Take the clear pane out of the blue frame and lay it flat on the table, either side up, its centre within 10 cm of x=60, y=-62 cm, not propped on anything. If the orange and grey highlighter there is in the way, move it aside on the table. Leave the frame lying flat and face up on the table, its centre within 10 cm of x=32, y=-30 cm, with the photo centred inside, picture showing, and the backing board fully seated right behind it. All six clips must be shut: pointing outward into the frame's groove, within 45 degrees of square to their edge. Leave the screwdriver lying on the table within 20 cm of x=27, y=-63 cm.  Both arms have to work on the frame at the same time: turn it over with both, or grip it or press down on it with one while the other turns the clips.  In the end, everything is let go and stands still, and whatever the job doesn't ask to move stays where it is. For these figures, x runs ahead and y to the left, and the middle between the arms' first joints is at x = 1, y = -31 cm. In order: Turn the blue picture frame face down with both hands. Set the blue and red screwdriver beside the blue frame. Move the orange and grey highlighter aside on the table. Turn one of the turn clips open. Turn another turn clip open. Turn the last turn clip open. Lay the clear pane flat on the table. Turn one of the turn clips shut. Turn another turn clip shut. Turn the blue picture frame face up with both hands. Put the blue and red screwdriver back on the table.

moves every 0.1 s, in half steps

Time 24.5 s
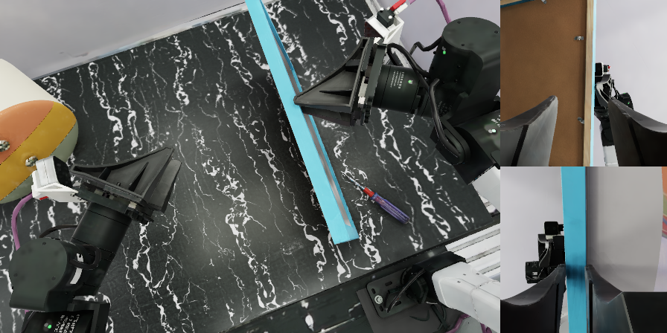C573 R517610308408523531526596506020 L472613289533503594500400503050

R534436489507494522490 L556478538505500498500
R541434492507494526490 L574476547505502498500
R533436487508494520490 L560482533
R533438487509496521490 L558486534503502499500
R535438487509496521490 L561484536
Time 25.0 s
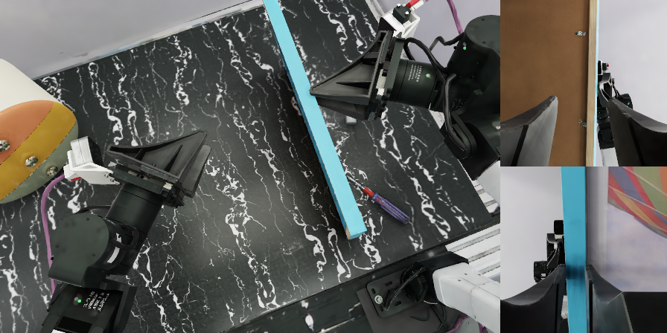C573 R522608311406517531519598504020 L483612295535503594500400503050

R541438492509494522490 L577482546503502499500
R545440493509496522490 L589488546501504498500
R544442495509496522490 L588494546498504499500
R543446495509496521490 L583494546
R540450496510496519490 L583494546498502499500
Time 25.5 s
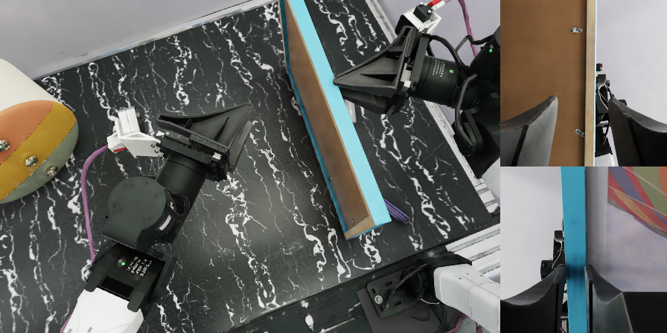C573 R530607314406509532509600500020 L499609303539502592501400502050

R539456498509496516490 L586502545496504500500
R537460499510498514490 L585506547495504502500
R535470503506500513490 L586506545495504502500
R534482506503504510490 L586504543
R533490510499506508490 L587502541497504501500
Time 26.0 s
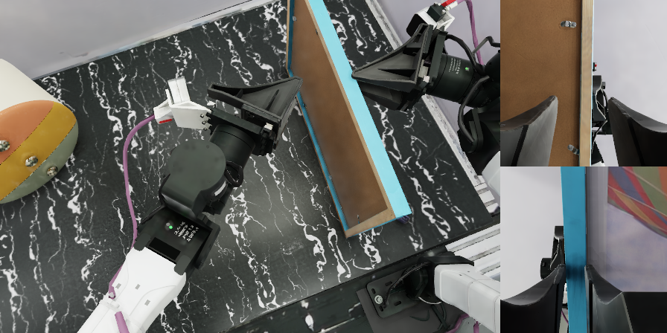C573 R536607316405503532502600499020 L516607312542503591501400502050

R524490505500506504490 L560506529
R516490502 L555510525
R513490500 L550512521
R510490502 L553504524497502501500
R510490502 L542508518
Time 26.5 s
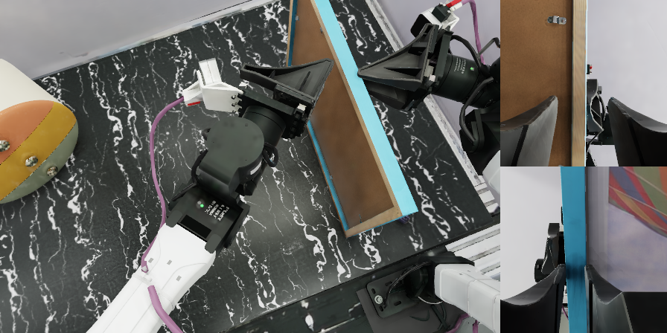C573 R538607317405501532501600498020 L524605317542502591500400502050

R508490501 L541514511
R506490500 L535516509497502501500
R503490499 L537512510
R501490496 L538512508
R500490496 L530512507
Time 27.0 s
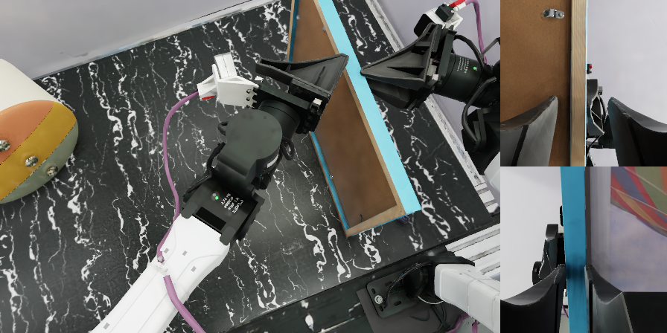C573 R539607317406502534501600498020 L530605319543502590500400502050

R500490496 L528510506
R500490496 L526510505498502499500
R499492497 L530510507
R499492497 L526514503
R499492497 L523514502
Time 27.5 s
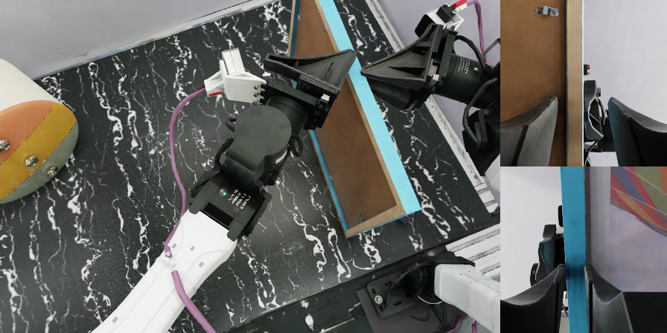C573 R539606317406502535501600497020 L532605320544501590500400501050

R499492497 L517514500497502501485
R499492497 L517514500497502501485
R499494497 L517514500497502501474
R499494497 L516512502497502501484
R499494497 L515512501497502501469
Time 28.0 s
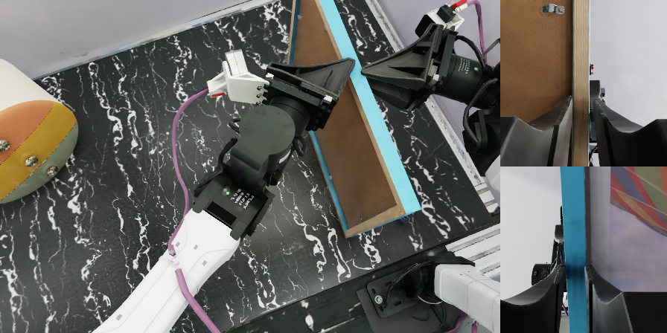C573 R539606317406502535501600497020 L533606320544502590501400502018

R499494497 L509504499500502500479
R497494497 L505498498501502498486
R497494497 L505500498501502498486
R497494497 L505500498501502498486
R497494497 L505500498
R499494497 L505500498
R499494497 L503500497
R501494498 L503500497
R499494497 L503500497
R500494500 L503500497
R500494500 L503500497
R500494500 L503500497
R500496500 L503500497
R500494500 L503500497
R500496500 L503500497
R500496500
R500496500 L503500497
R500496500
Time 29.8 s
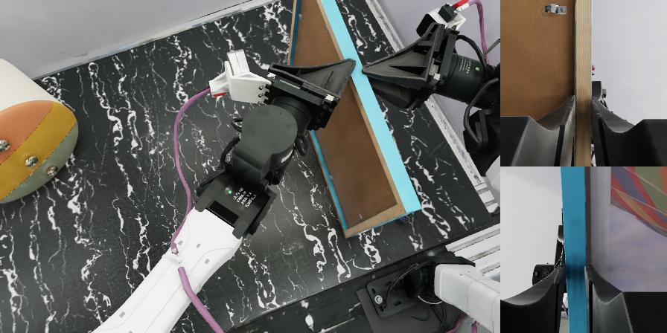C573 R539606317406501535500600497020 L533606320543502590500400502015

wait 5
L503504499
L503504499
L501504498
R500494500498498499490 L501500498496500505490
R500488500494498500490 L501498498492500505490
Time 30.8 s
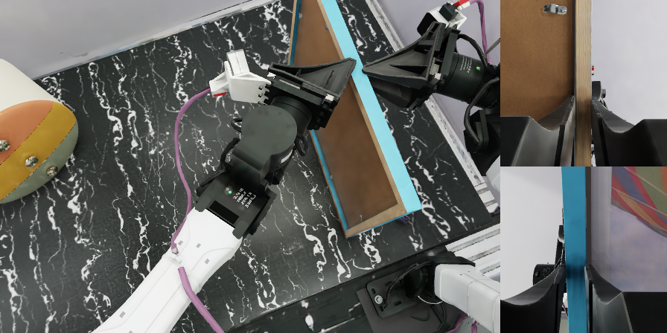C573 R539605317406501535501600498020 L533606320543501590499400501015

R501480503496500500490 L501480498494502504490
R500476504496502500490 L501464498496502505490
R498480506497506501490 L498462495499502504490
R493486508496508500490 L493458491502502501490
R480496503494510500490 L481468482
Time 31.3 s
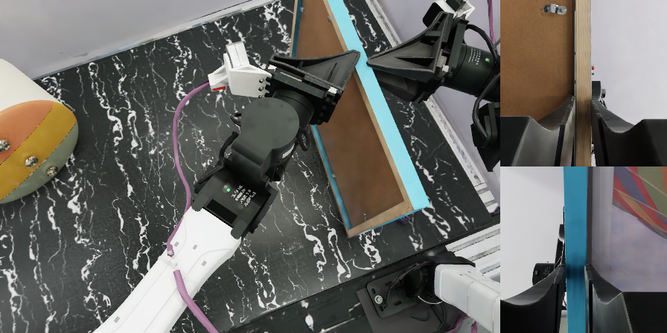C573 R539601317406501535500600499020 L533601320544501590499400501015

R468500501494512500490 L469472475504504501490
R449500494496514500490 L449476464
R436502489496514500490 L438478453503504503490
R428506486496516500490 L429486446503506503490
R424512486496518500490 L426494442500508504490
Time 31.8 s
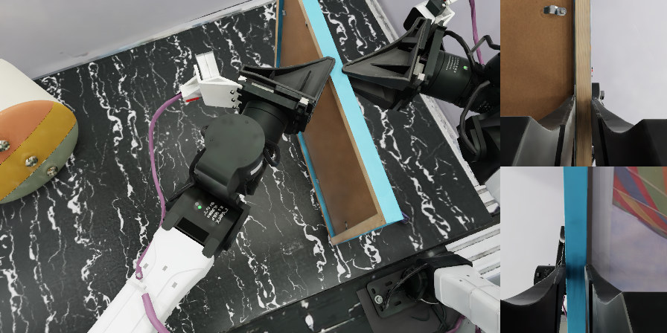C573 R528598312406501535501600500020 L522599315541498591497400499015

R447518499494518500490 L451500454498508506490
R448522502494520500490 L451508454495510507490
R444522501494520500490 L450514451495512507490
R444524501494520500490 L450518451495512509490
R437518496496518500490 L444516443495512509490
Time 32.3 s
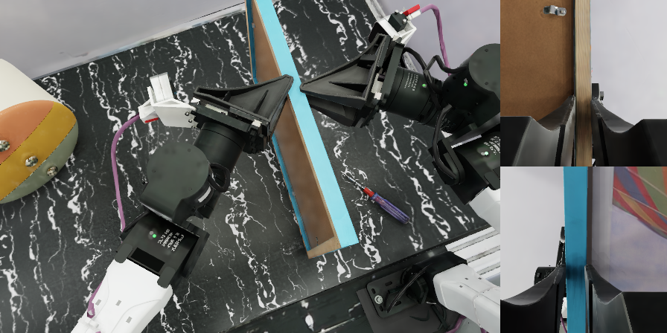C573 R516598306406501535501600500020 L509599309540498592496400500015

R437514496497518501490 L447516442494514511490
R437514496497518501490 L447520442494514511490
R433512492499518502490 L444520438494516511490
R431510491499516502490 L445522437494516511490
R427508490499514502490 L443524436494516511490
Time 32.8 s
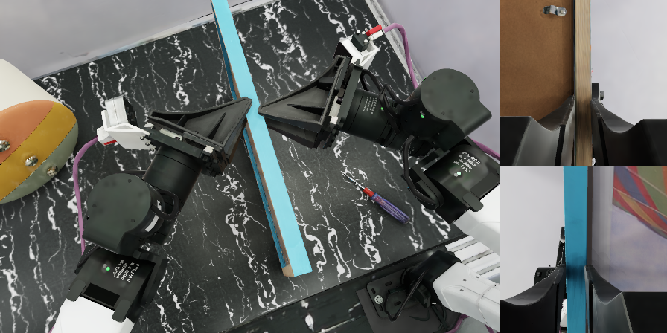C573 R502599298406502534502600499020 L496600301540499592495400501015

R423504488501512503490 L441524435493516512490
R419500489501510503490 L439522435494516511490
R416492486503510503490 L437516434494516511490
R415486483504508506490 L439510430496516509490
R416482479506508507490 L441506429499518508490
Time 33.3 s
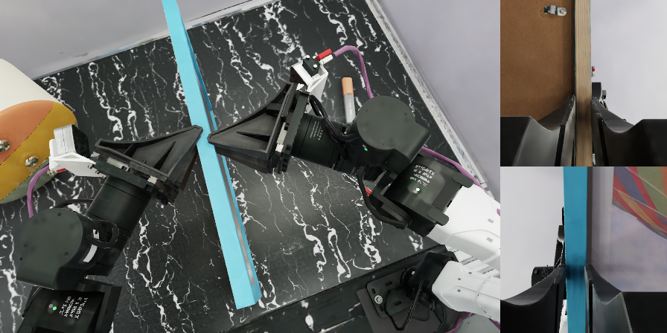C573 R487602290405506532505600497020 L481602292540502592496400504015

R418482480506506507490 L445508430499518508490
R417482477506506507490 L443506430499518508490
R417480477505504508490 L443502430501518509490
R421480477505504508490 L449502432502518507490
R420480474505504508490 L449502432502518507490
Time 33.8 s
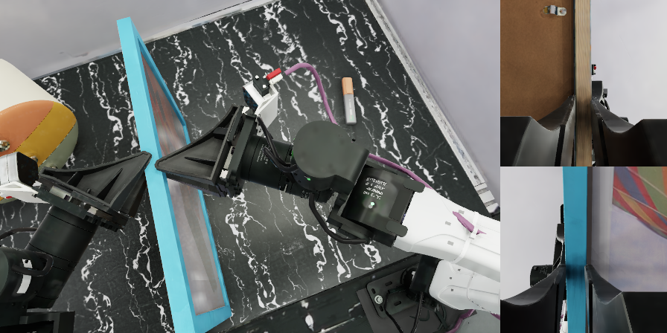C573 R471602281405508529507600496020 L465603284539502592495400504015

R419480472505504508490 L446500433504516508490
R427478477507504509490 L455498438504516508490
R426480475505502510490 L450496439504512508490
R423480471505500510490 L445496441505510508490
R437480479505500510490 L459496449505510508490
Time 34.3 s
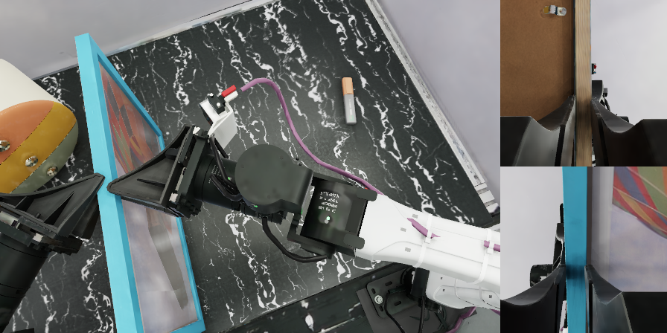C573 R458602274404509527508600497020 L452603277538501592494400504015

R437474474506500513490 L459494449505508510490
R441468474505500515490 L455490453507504511490
R438472471505498515490 L450494456507502511490
R439478469505498515490 L449500460507498511490
R456488475505498515490 L463508469505498508490
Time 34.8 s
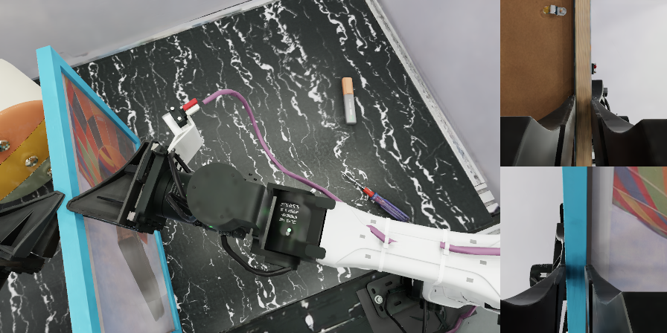C573 R447603269404508526508600498020 L441603272537500593495400503015

R467492479503498514490 L470510476504496508490
R480490486505498515490 L483508483505496508490
R485488490505498515490 L488504487505498508490
R488496491504500512490 L492508488504498508490
R490504492502500511490 L493512489502498507490
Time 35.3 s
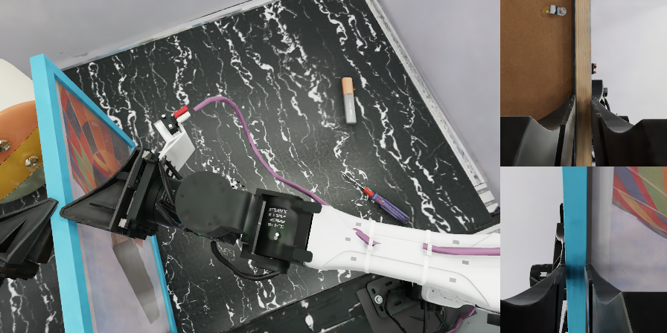C573 R445605268404508525508600499020 L439605271536500593494400502015

R492502493502500511514 L493510489502498507490
R492502493502500511500 L495510490502498507490
R492500493502500511523 L495508490501498509490
R494508493504500508511 L493506489500498506490
R505518493505502504508 L493504491500498506490
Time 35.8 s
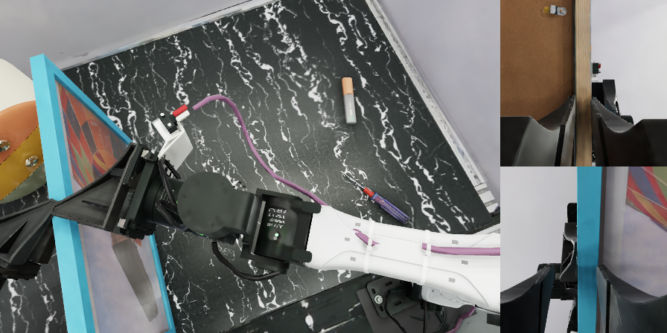C573 R445603268403505525505600500042 L439606270537499593496400501015

R514528492505502498500 L493504491
R519532494506504496500 L495504492
R525534496506504489500 L494502493
R528536500507506488500 L493500497498494499490
R528536504507506486500 L489498502499492497490
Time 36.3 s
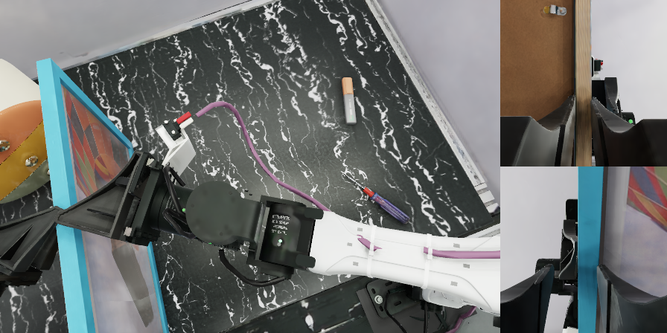C573 R447604266403503524503600502043 L440606268539500592499400501015

R529540509507508486500 L487498506499492497490
R529544509506508483500 L486498508499492497490
R527548508506508483500 L486498508499492497490
R518568509504506478500 L489498507499494497490
R507588509502506473500 L491498507499494497490
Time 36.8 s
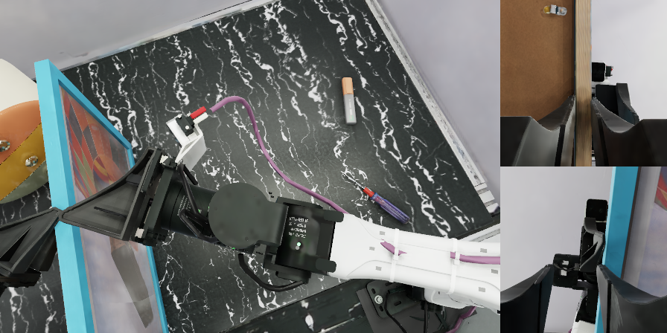C573 R451597265404496526497600505043 L440606268538501592499400501015

R501596509500504470500 L491498507499494497490
R501596509500504470500 L493498506
R501594509500504470500 L496498505
R501588509500504472500 L499498504
R499564508498504478500
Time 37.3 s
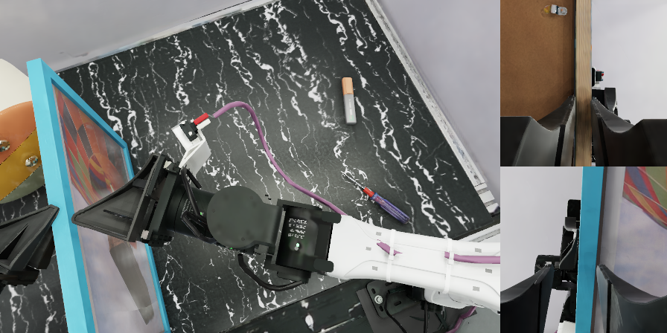C573 R451604266404503527504600506043 L439606269536501593499400501015

R500544506497502484500
R499528504498502489500
R499520502498500493500
R498512499
R497504501
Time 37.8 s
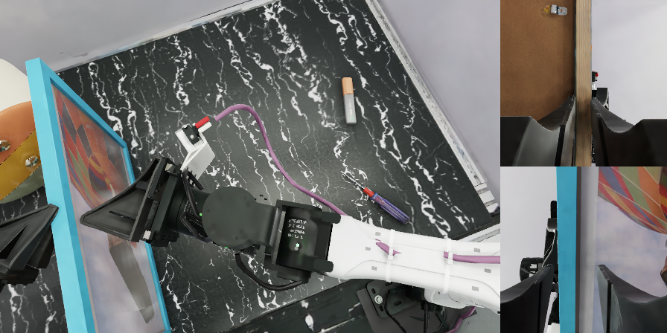C573 R451609266404509528511599505043 L438606269535501594498400501015

hold
hold
R497500497
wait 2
L503498499
hold
R498496499
